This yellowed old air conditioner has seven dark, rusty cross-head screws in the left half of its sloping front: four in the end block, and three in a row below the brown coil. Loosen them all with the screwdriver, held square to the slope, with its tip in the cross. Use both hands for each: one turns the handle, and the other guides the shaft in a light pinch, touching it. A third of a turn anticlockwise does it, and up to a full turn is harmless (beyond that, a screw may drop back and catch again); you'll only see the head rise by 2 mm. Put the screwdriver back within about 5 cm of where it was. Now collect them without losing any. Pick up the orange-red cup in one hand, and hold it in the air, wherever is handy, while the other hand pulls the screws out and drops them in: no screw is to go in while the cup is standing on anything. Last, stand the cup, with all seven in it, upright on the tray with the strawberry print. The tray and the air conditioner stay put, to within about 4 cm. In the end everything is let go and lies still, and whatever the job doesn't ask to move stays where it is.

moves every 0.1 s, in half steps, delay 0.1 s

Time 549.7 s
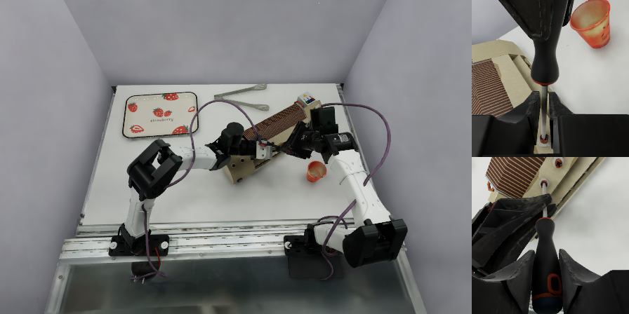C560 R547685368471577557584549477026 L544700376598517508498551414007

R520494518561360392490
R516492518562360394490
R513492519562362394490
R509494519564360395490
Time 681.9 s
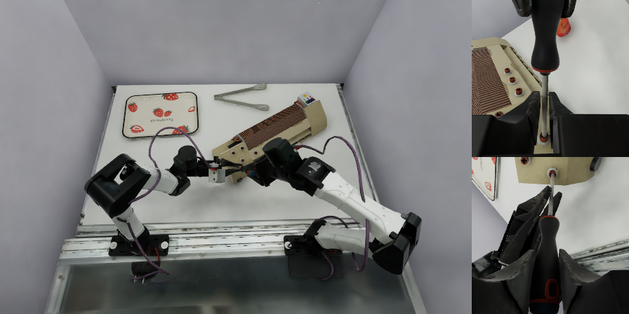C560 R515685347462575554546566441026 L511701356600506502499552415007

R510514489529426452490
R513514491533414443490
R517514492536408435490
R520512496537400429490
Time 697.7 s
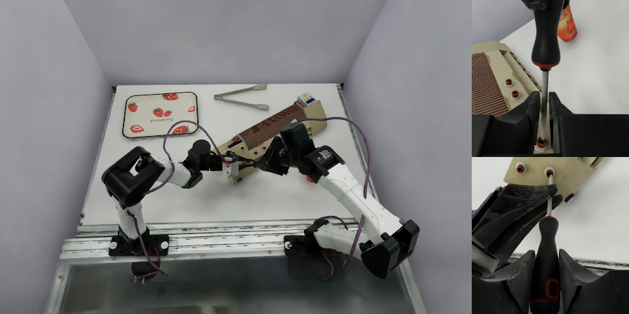C560 R526685352460576551581556480026 L522702362600506501498552415007

R492508507 L495504506
R492506507 L496504505
R494506508 L495504506
R494504508 L496504505
R494504508 L497504503
R493504506 L498504504
R493504506 L498504504
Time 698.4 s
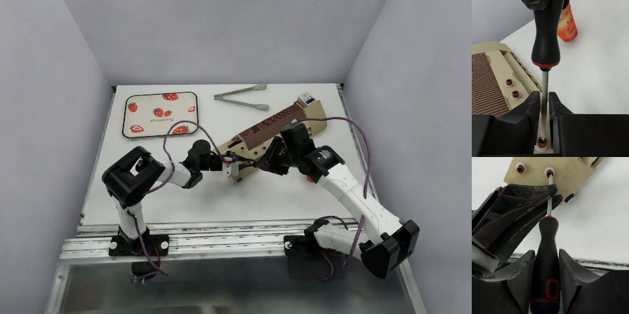C560 R526685352460576551580556480026 L522702362600506501498552415007

R495502506 L499504502
R496502505
R497500503
hold
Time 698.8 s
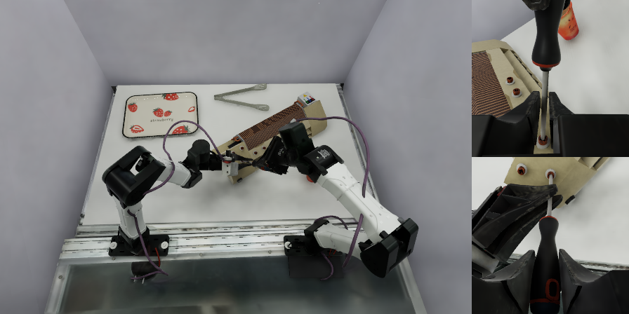C560 R525686353460576551581556480026 L521703363600506502499552415007

hold
R497500503
R497500503
R501504503502498496490
R507506503504496491490
R508508502512480479490
R511510501518466466490
R513510501525446454490
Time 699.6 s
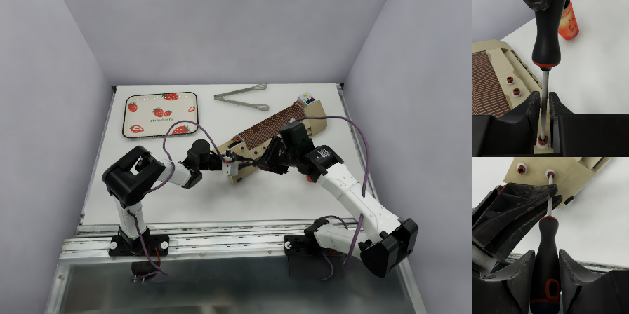C560 R525686353459576551583554485026 L521702363600506502499552415007

R515510500531434446490
R519510502536422437490
R522510506538414432490
R523508508542408424490
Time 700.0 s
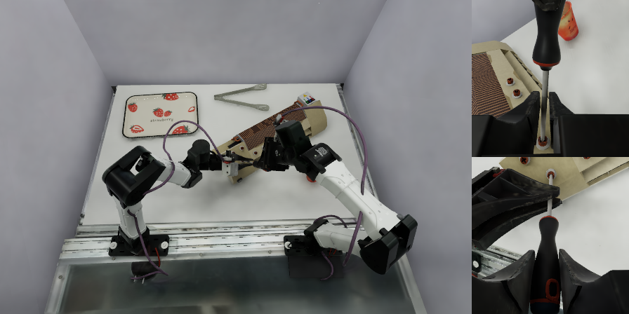C560 R526686353458576550591537520026 L522702362600506501498552415007

R525506512543404421490
R524502515547400418490 L497504501
R523500517548398416490 L497504501
R520498518549398417490 L497506501
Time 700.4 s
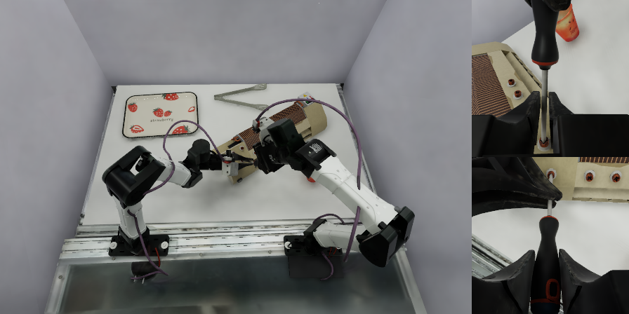C560 R526686353459578547576501565026 L522702363600505501498553415007

R515494520549398417490 L498506499
R510490522549400422490 L496506498
R503486523550398424490 L497506497
R497484521550396426490 L497508497
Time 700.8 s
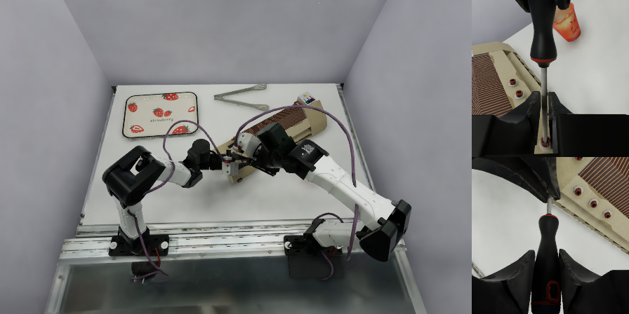C560 R528686354465582545530464588026 L522702363600505502499553415006

R489480519551394429490 L498508495
R483482514550392430490 L498510495
R480482510549390432490 L497510492
R475488506547388431490 L498512490497504503500
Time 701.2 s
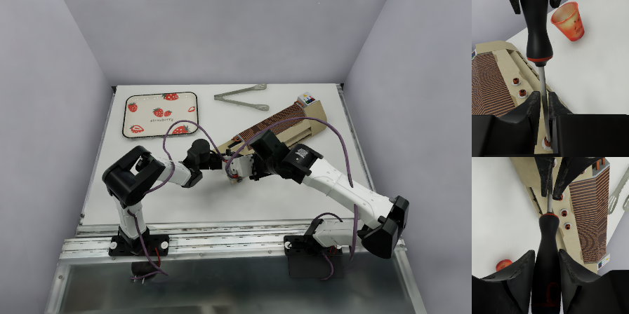C560 R528685355472583547470445578026 L522701364600505504501553415006

R469488501544386432490 L499512488497504503500
R470494493541390435490 L499514488498504504500
R471498487535396439490 L498514490498504504500
R480506482523420455490 L501514489498504504500
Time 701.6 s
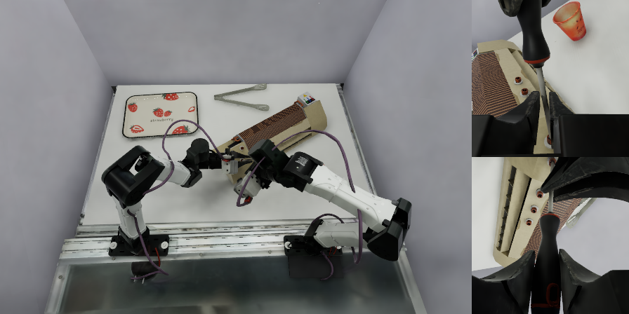C560 R527684357474582552427449545026 L521701365600504505502553415007

R489512477512444470490 L501514489498504504500
R496514476501474489490 L501514489496504505500
R503516475490496502490 L501514489496504505500
R509518471484504501490 L501514489496504505517
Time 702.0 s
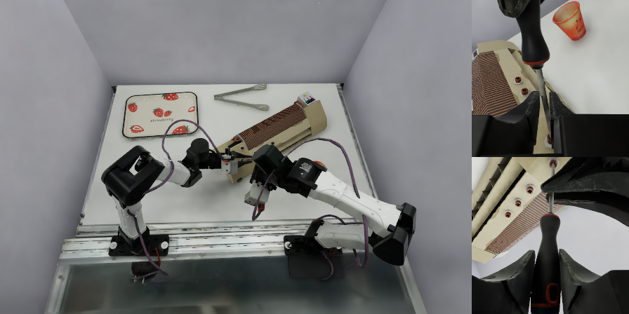C560 R526684356473580554410459516026 L521701365600504504501554416008

R514518469483504499490 L501514489497504503517
R529516456478514499490 L496512485497506503533
R542512447473524501490 L494502489500506500521
R556498431465548515490 L468506483497506505520
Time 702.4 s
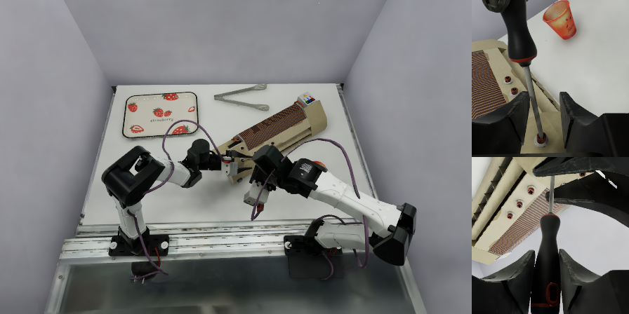C560 R526684356473580554411457518026 L521703362600507501497551414030

R569488422456570524490 L443502485497504507507
R570466420456574528490 L413506479491500516500
R558446432465570532490 L395504484490494522500
R518418462487548538490 L392484496496490518500
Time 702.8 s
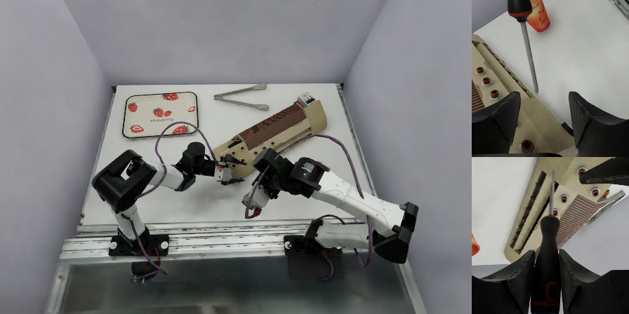C560 R533685347480588544423458549026 L513708354599515493487542410050

R491410481500530538490 L392474494499492517500
R483426494507510528490 L398458506507488508500
R477438503510498520490 L404442517514484502500
R482450505510496516490 L437438532522482495500
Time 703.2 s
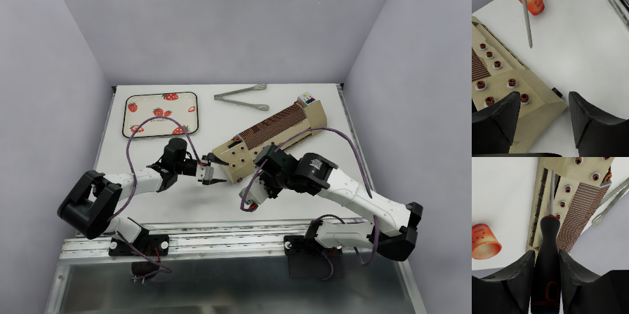C560 R533679344477587543435453560026 L497702352598521497488540409050

R485452504510496516490 L470436546529482489500
R485452504512498517490 L493458543524486491500
R488450503511500518490 L497472540519488493500
R488450503511500518490 L498474539516488494500
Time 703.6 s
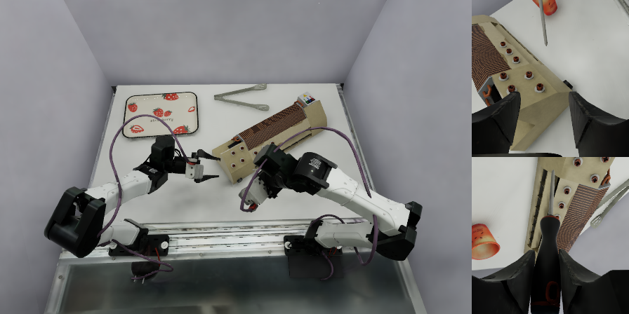C560 R533679344477588543433454559026 L492695353598519501493546411050

R488450503511500518490 L496476538516488494500
R489454504509500518490 L496478538516488494500
R494466504508500512490 L496478538516488494500
R497480503505502509490 L495480535513488495500
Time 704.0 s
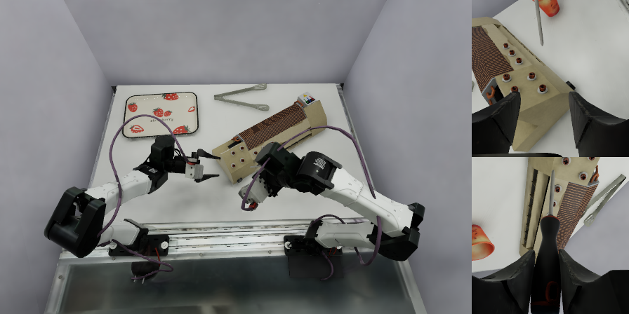C560 R532674344473585545436449557026 L492695354598518502493548412050

R497494503 L496486529510490498500
R497500503 L498490519507492499500
L501492512
L501494507
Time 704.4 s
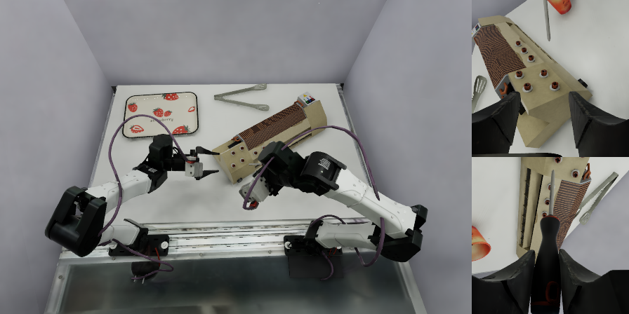C560 R531672344470583547437446556026 L491693357598516507497551414050

L501496503
hold
hold
hold
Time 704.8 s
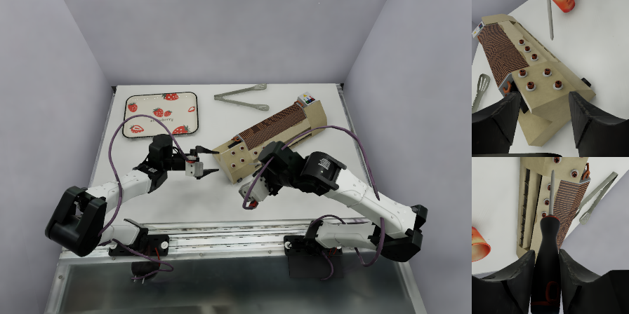C560 R531672344470583547438446556026 L491693358598516509499552415050

hold
hold
hold
hold
hold
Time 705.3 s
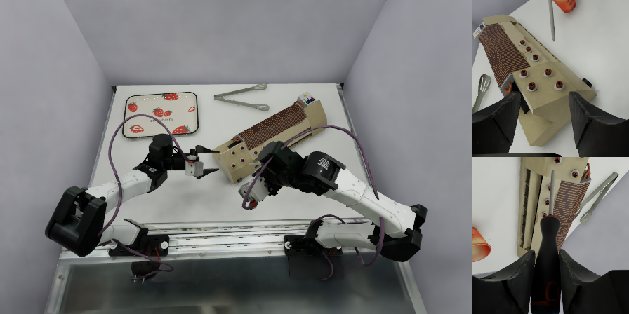C560 R531672344470583547438446557026 L491693358598516509499553415050

hold
hold
R496500500493522521490 L499518493465494504500
R489500499484544543490 L498534490430484508500
R487496505474574572490 L506534492391474511500
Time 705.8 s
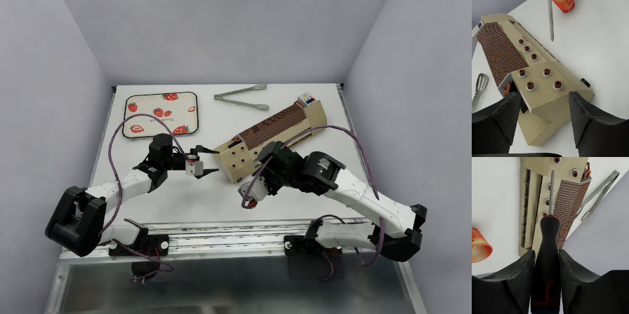C560 R531672344470583547442445559026 L491693358598517509499548412050

R488494508466594592490 L513532495366464513500
R490492511459608607490 L524514500350454514500
R489492510455614616490 L533504495341450515500
R487492509453608617490 L538494489334442516500
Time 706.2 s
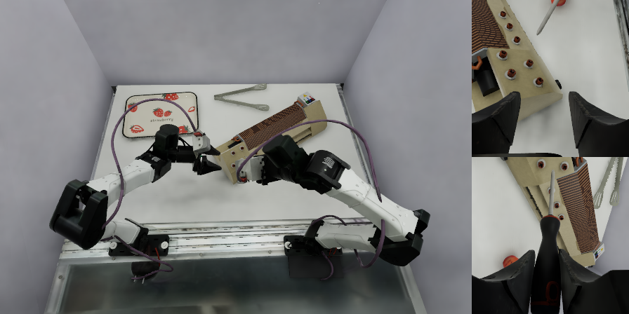C560 R530671346461575553496441581026 L494693360595527512513495401050

R485492513452602614490 L537490486329434518500
R480488515452596614490 L536484484330426520500
R477484516453592615490 L537478486332422521500
R472480518453590617490 L541472492345420521500
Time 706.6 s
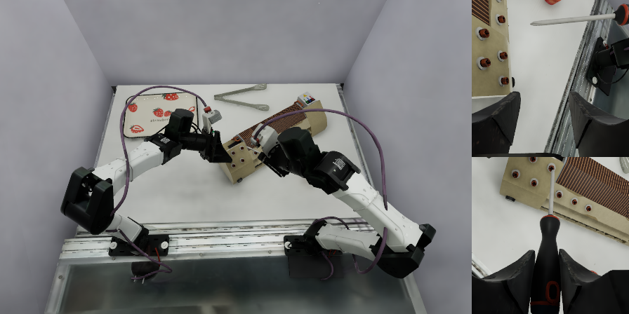C560 R531670349456565562562473573026 L501688361590543512540433438050

R471474520452588619490 L543468498358422520500
R471468524452584623490 L544468500366418522500
R472466527451582625490 L540468503370414524500
R478466529450578627490 L537472506374408525500
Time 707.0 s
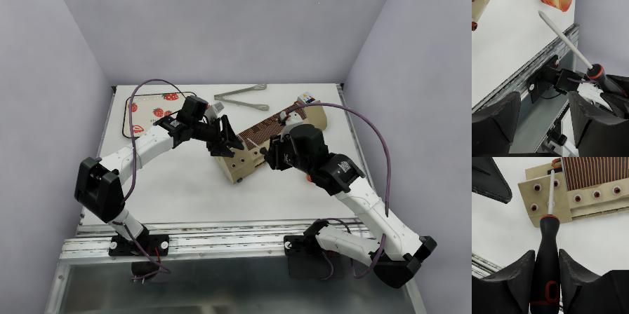C560 R530668352455556570589526536026 L509679363582557510556418507050

R479462532450576627490 L532478508375404528500
R484464534449574629490 L535476510405424520500
R488468536448572628490 L540472510434444514500
R498474537447570630490 L539470507475476502500
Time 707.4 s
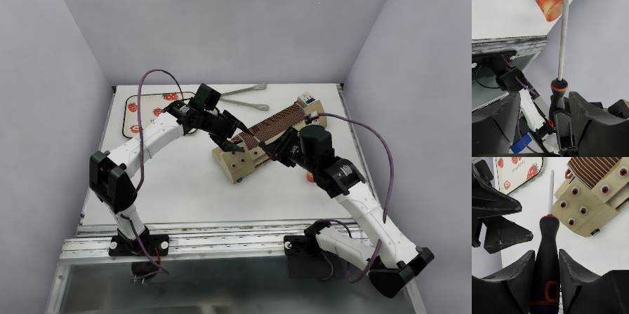C560 R529666357457550575567574489026 L516671366573568508548440564050

R505478537445570629490 L539466507504500495500
R514498533454558604490 L526480505513508495500
R519514526462546582490 L517494506511506496500
R519528516481524542490 L514506502507504499500
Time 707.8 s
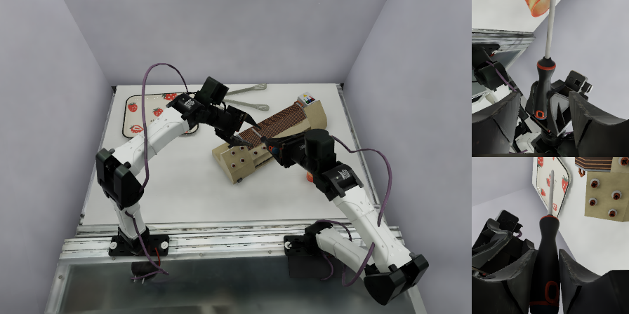C560 R531667362460549578518587455026 L521666367574567510543442569050

R518536504493508510490 L516510503507504499500
R508520497 L521512503507504499500
R502504496505494498490 L524516505507504499500
R499498497506494501490 L529518509508502497500
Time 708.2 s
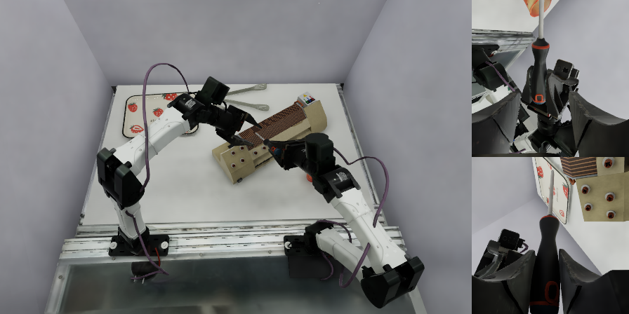C560 R534673363464552577501583444026 L522666368574567510544442568050

R498498499506494501490 L534516513511500496500
R498498499505496503490 L544522518511498494500
R498498499505496503490 L553528520510496493500
R498498499504496502490 L555546514505498498500
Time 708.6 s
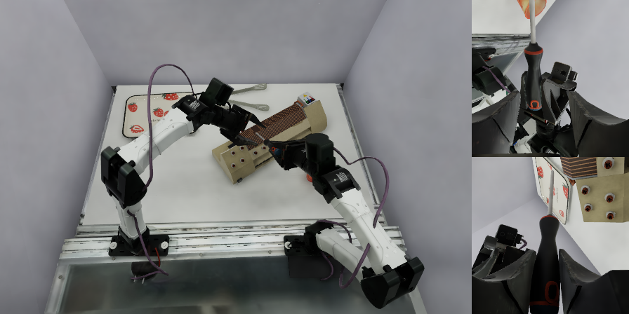C560 R535673363464552578501583445026 L525667369575565512543438566050

R498494499 L550560506499500502500
R497496501 L537562497497502507500
L524556491494504508500
L514540493497502505500
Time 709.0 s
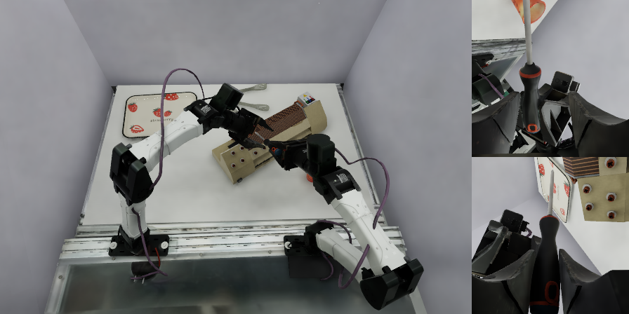C560 R534673363462550578502584446026 L532673370575565511544439566050

L507526494
L507520494
L505520494
L505520494
L504520495
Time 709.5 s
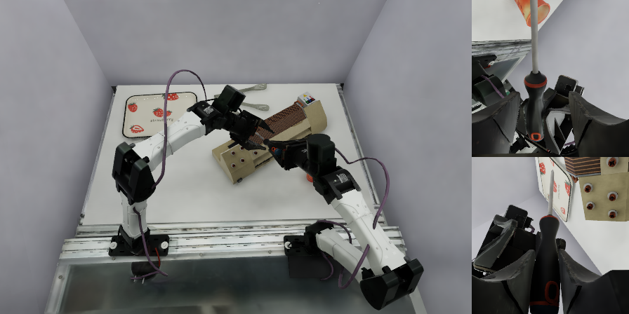C560 R534673363462550578502585447026 L532674369574566510545440566050

L504514495
L504502500
L504498502
hold
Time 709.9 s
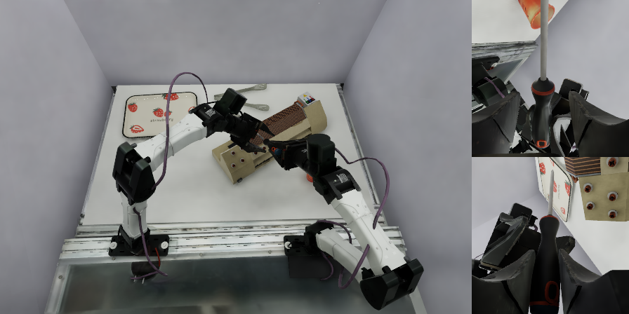C560 R534673363462550578502585447026 L533677369574567510546440566050

hold
hold
hold
L500504496497500501486
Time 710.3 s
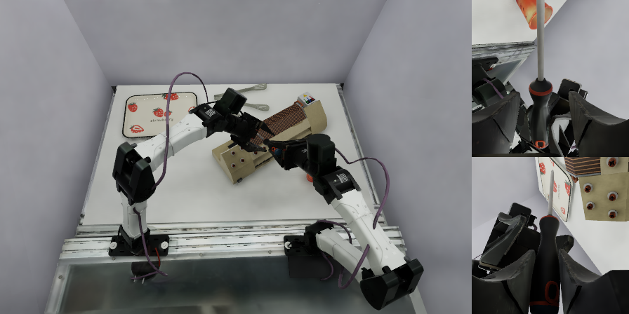C560 R534673363462550578502585447026 L533677369574567510545440566050

L503508495497500501486
L503508495499500502490
L502506496
hold
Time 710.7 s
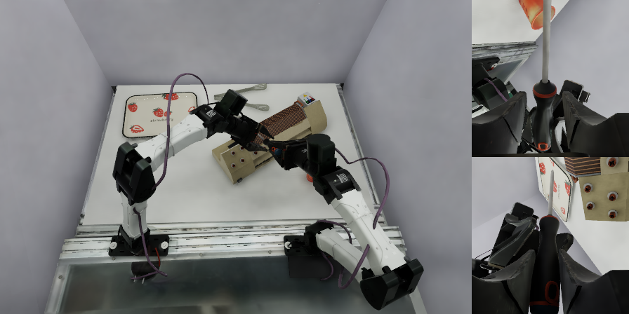C560 R534673363462550578502585447026 L533678368573567510546441566036

hold
hold
L500498500501500498464
L500498500501500498464
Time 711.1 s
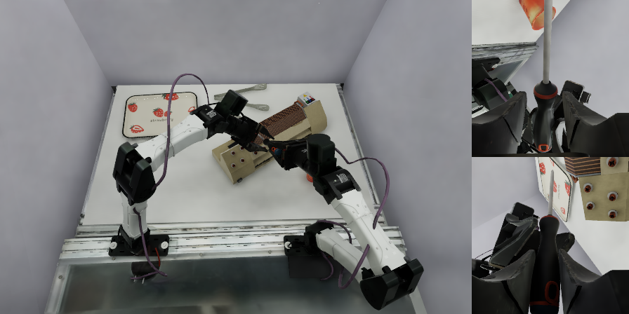C560 R534673363462550578502585447026 L533678368573567510546441566031

L498498499500500500475
L498496499500500500475
L498496499500500500475
R500498500502500501521 L498496499
R500498500502500501521 L498496499
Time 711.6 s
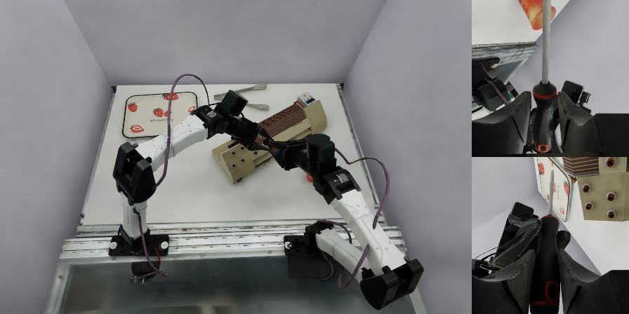C560 R534673363462550577502584446026 L534678368573567510546441566026

R500498500502500501520 L498496499
L499496497
R501506498 L501494498
R501508498 L501494498
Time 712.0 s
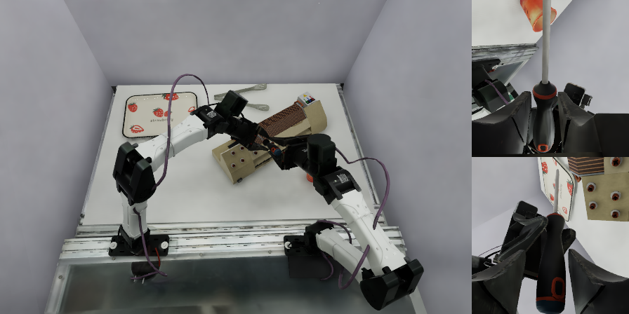C560 R534672363461549578501585448046 L533679368573568510546441567026

R501508498 L501494498
R504518486491498496500 L501492498
R507528475485498495500 L501492498
R516536446476494491500 L501492498
R525540421467494489500 L501492498
R532510416477494492500 L499494497
R535478419489496495500 L498496499503502499490
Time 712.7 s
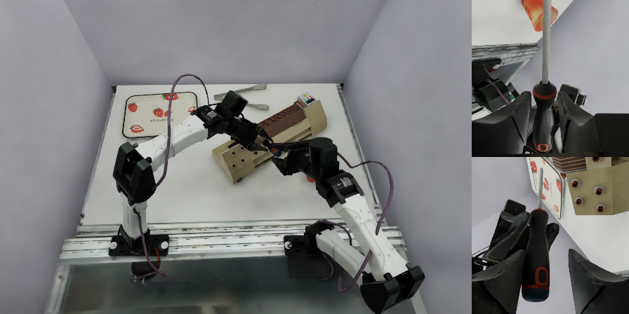C560 R536674358461554575503582442046 L533679367572568509547442567026

R535470439492502498500 L463514490511514514490
R534468460494508499500 L427532482521526532490
R542512486474518499500 L371540478532538550490
R552548498456528500500 L328534482542544561490
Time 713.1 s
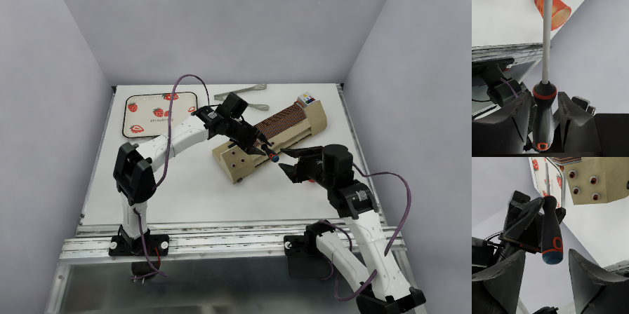C560 R541669350463554575500581442046 L530683364568573505556444561026

R572580511440542501500 L307516503547538561490
R583600521429548505500 L305506518547532559490
R594604521428552508500 L311518527540524560490
R597600518432554513500 L317538530534520564490
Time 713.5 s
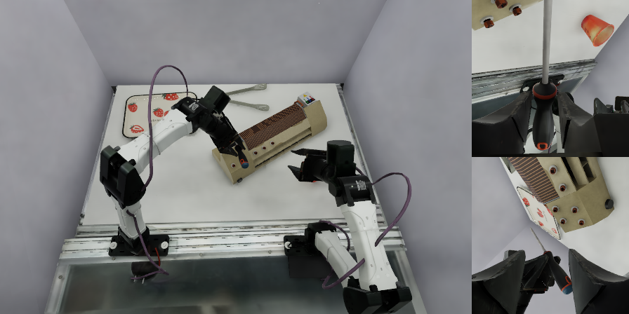C560 R551678353476569568488568427046 L509684365552585510575449542026

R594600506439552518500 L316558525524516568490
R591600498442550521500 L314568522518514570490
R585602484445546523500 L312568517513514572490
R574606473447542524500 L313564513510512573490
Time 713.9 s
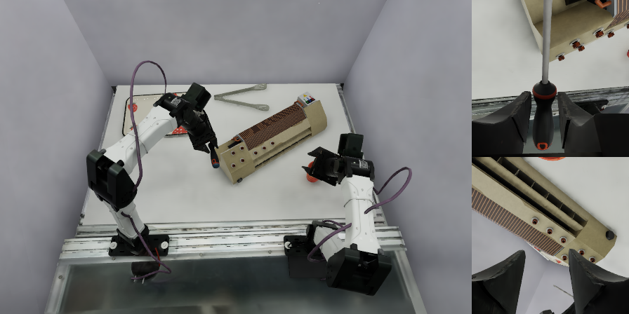C560 R570694359490587548457539419046 L483690371527594521590468530026

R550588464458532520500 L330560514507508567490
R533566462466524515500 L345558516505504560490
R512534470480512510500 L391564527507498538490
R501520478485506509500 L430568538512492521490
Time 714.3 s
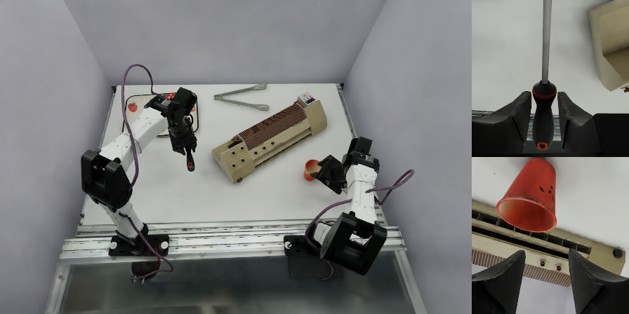C560 R580707357490594532440520422046 L462700373503597522596491527026

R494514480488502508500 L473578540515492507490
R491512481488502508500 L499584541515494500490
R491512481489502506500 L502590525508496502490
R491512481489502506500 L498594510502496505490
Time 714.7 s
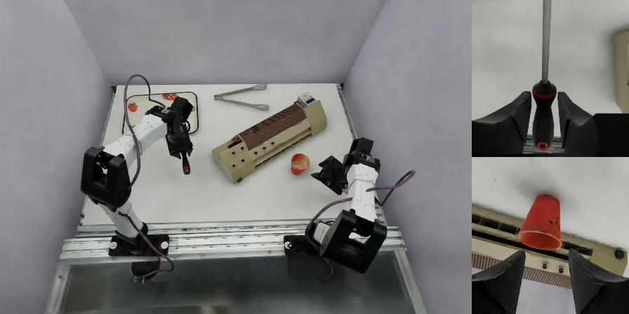C560 R581708357489594531439519423046 L458711377500597525595493529026

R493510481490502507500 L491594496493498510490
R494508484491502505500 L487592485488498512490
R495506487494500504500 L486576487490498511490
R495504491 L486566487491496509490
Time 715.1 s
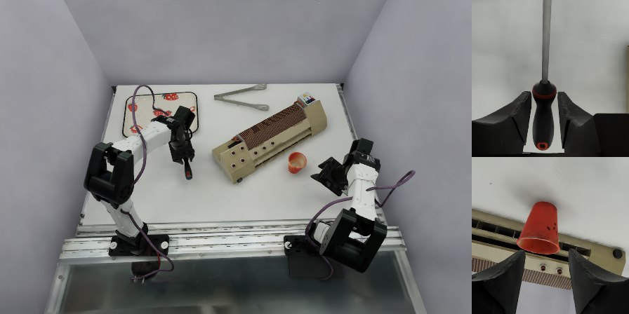C560 R581708356488595529438516423046 L458722376499597524595493529026

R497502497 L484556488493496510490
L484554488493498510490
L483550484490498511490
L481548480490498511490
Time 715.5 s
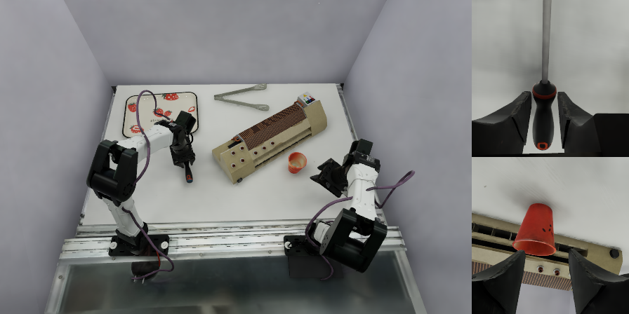C560 R580709354487595527438514423046 L458728376499597523595495529026

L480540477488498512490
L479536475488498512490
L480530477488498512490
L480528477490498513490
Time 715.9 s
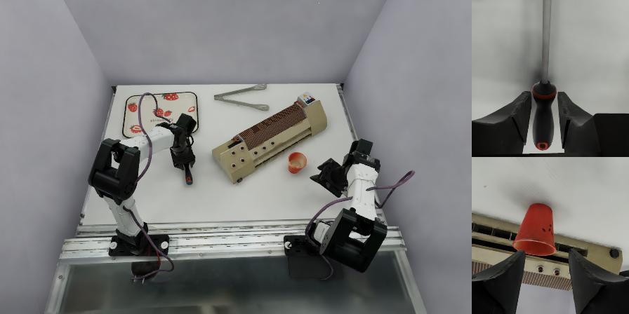C560 R580709354487595527438514423046 L457731375498598521596496529026

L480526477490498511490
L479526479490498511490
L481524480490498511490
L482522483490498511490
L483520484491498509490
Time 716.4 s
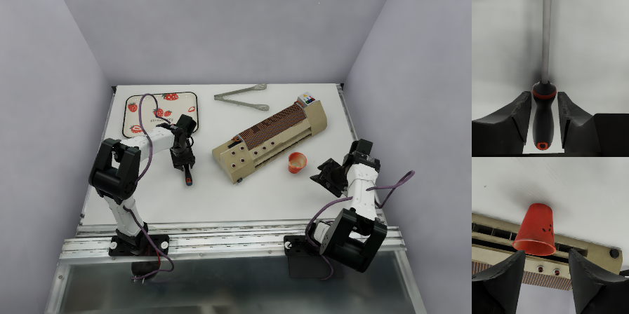C560 R580709354487595527438514423046 L457732374498598520596496529026

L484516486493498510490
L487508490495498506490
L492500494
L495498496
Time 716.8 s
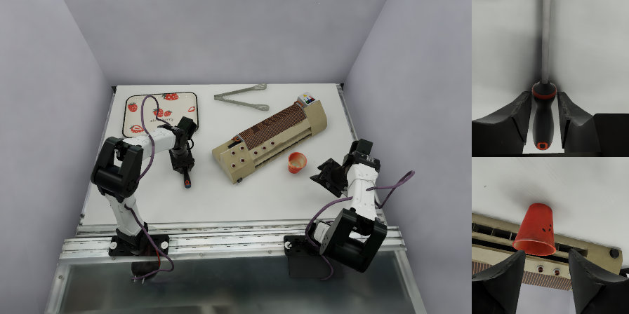C560 R580709354487595527438514423046 L455734372494598517595501530026

L497498497
L497498497
L497498497
L497498497
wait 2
R489498504503482499500 L498498499500500500517
R480496506503462497500 L498498499500500500517
R463494514506434496500 L497498497499500502517
R451490521506410496500
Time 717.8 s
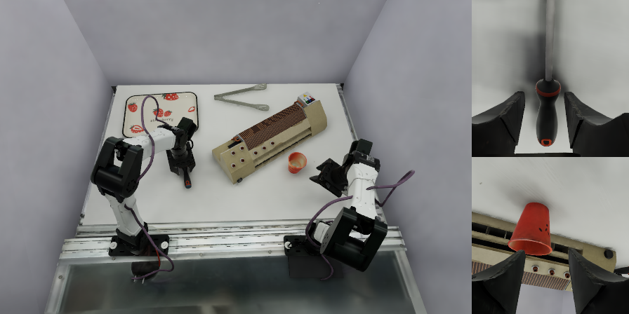C560 R579710354485595526444514418046 L454734371492599515595503530041

R447484539507416499500 L497488488497500503500
R450484545504428500500 L490478473489498506500
R465488543500458500500 L482450454481500509500
R476488537500480500500 L478424443478502510500
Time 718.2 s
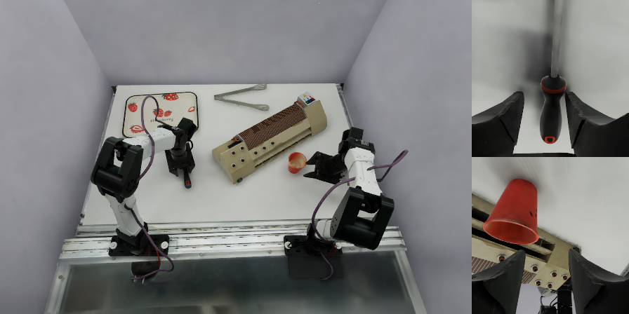C560 R572710360476595519479514403046 L453734368490599511595506530042

R488490525 L479386451481504507500
R493490515 L477362454485506504500
R498490510 L486358487501504498500
R498490510 L492366512512504492500
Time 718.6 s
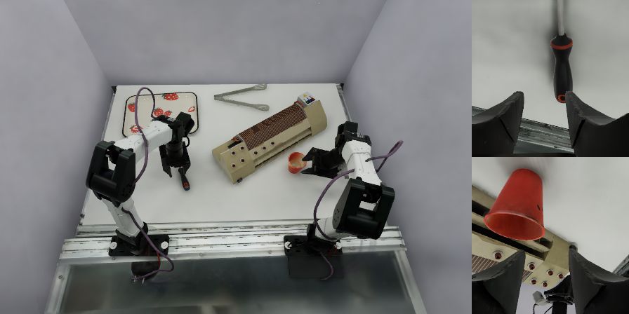C560 R570709362475595517485514402046 L450720362486599502595513530042

R498490510 L505398537523502489500
R498492508 L513422557529502485500
R498496504 L511454547523500489500
L508472535517502492500
